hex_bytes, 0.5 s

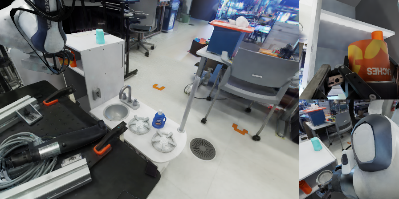R -388 345 735, 16 60 79, -98 0 19, 63. Camera 675, 6 61 79, 99 -10 0

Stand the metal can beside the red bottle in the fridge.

8167DAA819317FD8E3BC6
